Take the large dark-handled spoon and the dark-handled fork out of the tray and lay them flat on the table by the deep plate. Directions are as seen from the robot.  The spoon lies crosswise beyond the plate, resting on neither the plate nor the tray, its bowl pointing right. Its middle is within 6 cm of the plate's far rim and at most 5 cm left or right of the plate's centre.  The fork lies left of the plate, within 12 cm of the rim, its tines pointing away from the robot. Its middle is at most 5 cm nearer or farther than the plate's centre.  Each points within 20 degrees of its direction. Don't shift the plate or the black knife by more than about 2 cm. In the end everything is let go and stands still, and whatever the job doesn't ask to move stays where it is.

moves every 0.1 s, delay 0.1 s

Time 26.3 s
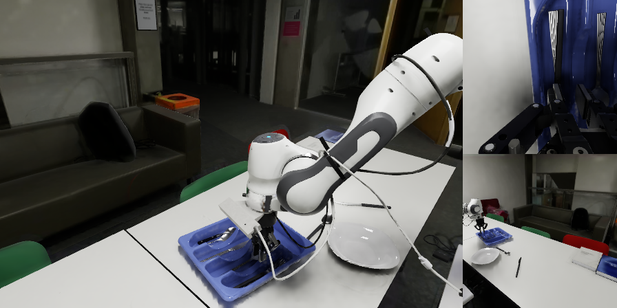C525 R522648401500600499446501584021e616516375

hold
hold
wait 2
R502514502
R505525503
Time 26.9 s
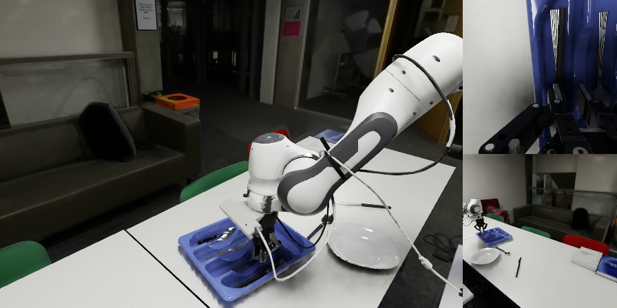C525 R522648401501600499446501584021e616516375

R505531504
R501535504
R497534504
R494530503
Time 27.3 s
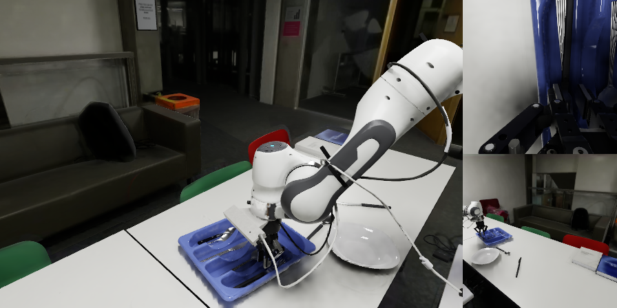C525 R525654401501600499447502585021e614517376

R493526503
R492522503
R492517503
R492516503
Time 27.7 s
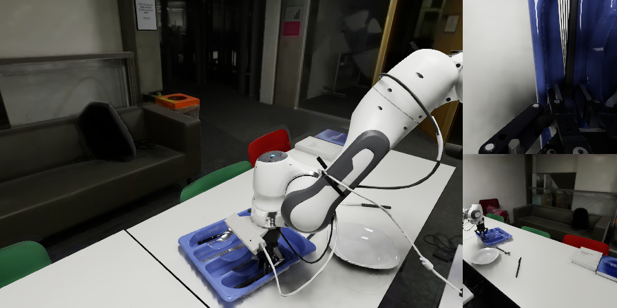C525 R526660401501600499447501585021e612520377

R491516503
R491518503
R491519502
R491517502
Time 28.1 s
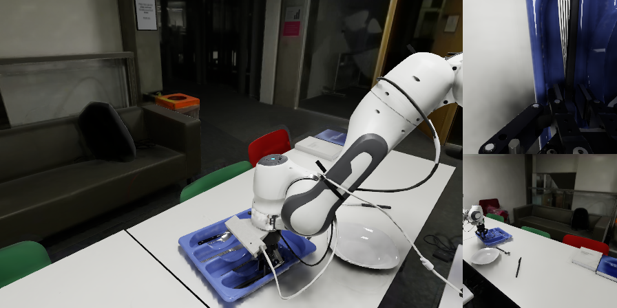C525 R526662401501600499447501585021e611521377

R491514502
R490511503
R490509503
R491508503
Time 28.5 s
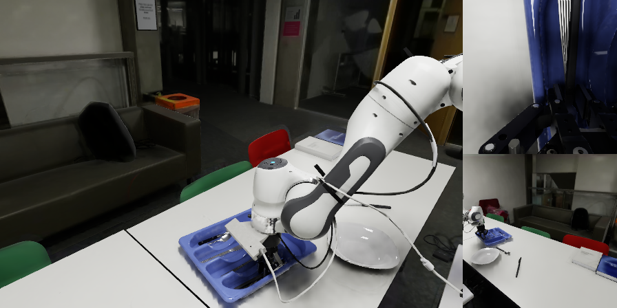C525 R526664401501600499447501585021e610522377

R493506503
R496503503
R498500502
R500498501
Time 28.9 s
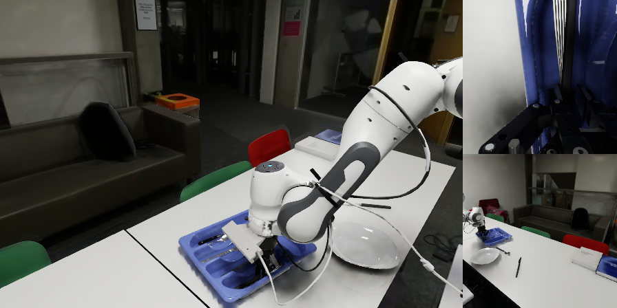C525 R523666402500600499446501584021e608524378

R501498501
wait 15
R502500499
R502500498
R502500498
R502500498500501500479
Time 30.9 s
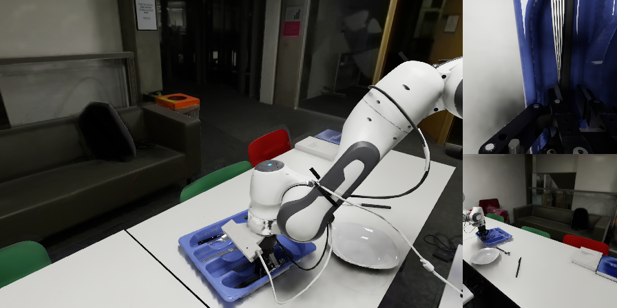C525 R523666402500600500446500584021e608524378

R501500498500501500479
R501500499500501500482
R500500499500501500490
R499500499500501500490
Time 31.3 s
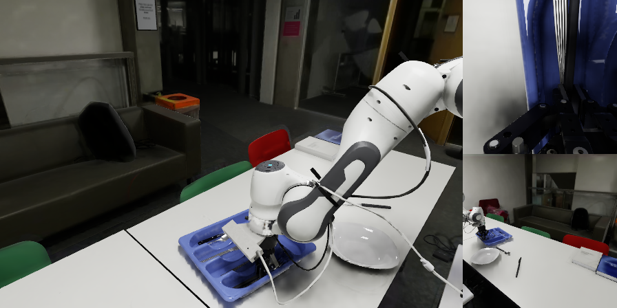C525 R524666402500600499446501584010e609524378

R499500499500501500490
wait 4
R501488499
R502476498
R503453498
R505434498
R506445497
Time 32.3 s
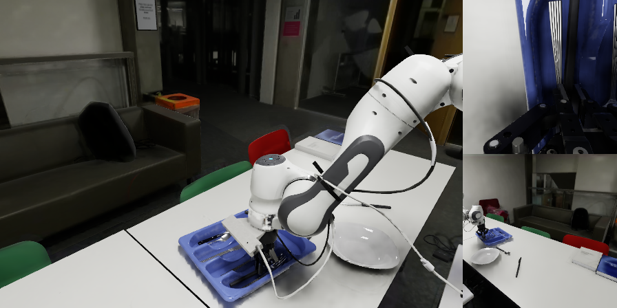C525 R523660402499600500446499584010e611521377

R507463496
R508485495
R507500495
R503505497
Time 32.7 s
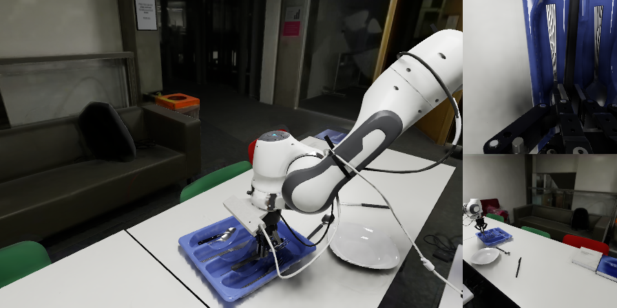C525 R524647402499600501447499585010e617514374

R500504499
R497501500
R496500501
R496500501
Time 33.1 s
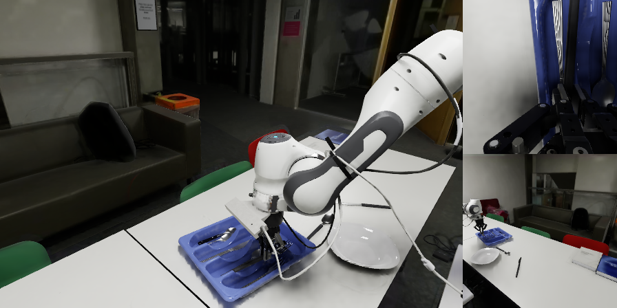C525 R525648401500600500448501585010e617514374

R496500501
R496500501
R496500501
R496501501
R497501501
R498501501
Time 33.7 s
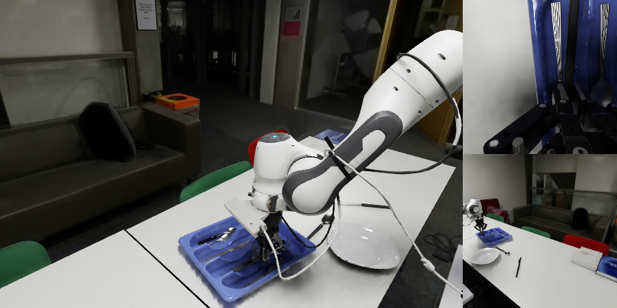C525 R525648401500600500447500585010e617514374

hold
hold
hold
hold
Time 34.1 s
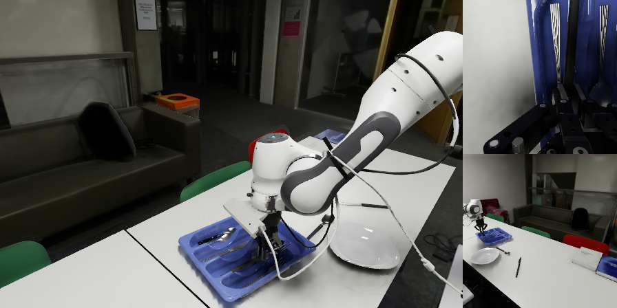C525 R524648402500600499447501585010e617515374

hold
R509500499500492500490
R516500497500484500490
R524500496500478500490
R530498495500476500490
R533496495501474501490
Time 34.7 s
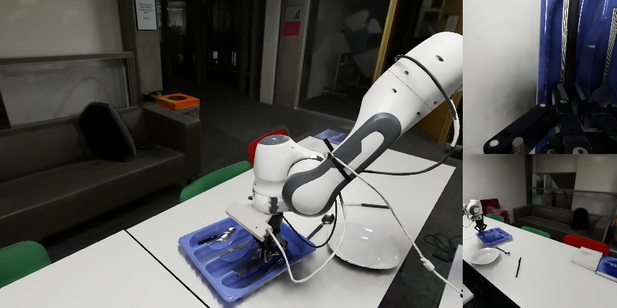C525 R526649401502600499435502576010e617514375

R534493496501473502490
R535493496502473503490
R535493496502473503490
R535493496502473503490
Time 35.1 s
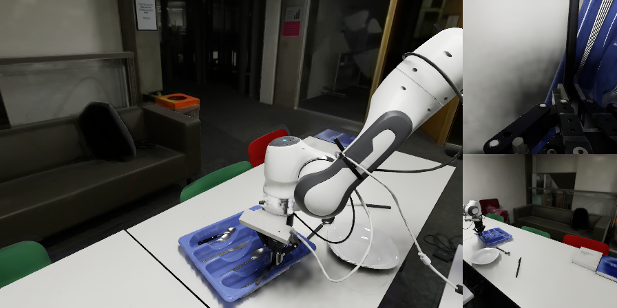C525 R534650399503600498417504556010e621511375

R535493495502473503490
R535493496502472503490
R535493496502472503490
R535493496503472503490
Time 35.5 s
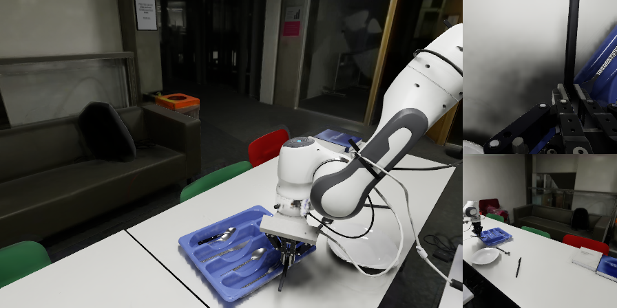C525 R542650398503600497405503532010e626508375

R534493496503473503490
R534494496503473503490
R534494496503472503490
R534494497503472503490
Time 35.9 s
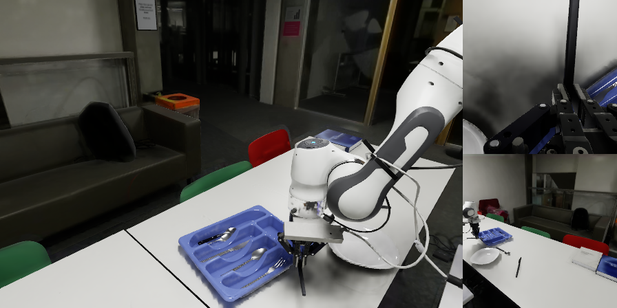C525 R549649396503600497400503505010e630505374

R534493497503472503490
R534493497502473503490
R534493497502473503490
R534493497502473503490
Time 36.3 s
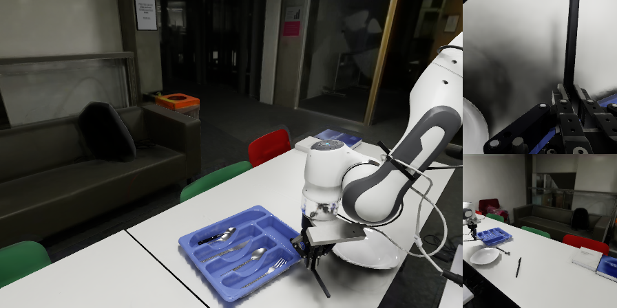C525 R557650395503600497402502478010e635502373

R533494496502473503490
R533495496502473504490
R533496496502473504490
R532499496502473504490
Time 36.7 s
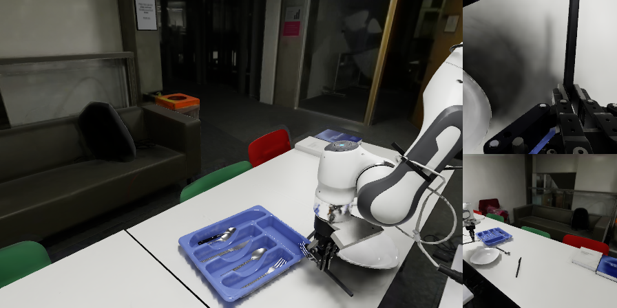C525 R566650394503600497414501449010e639500371

R531501497502473503490
R528506497502474503490
R524510498502474503490
R517518500503481504490
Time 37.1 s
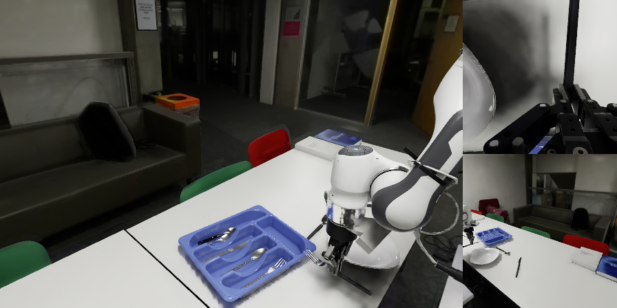C525 R573652393503600497428500430010e641499370

R511523502503488503490
R506526503502493503490
R503526504501497502490
R501524503501499503490
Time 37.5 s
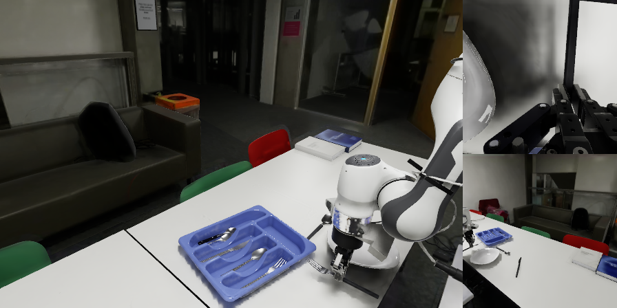C525 R576657393503600499438501421010e639500373

R499519503502500503490
R497515501502500503490
R495511500
R494510500
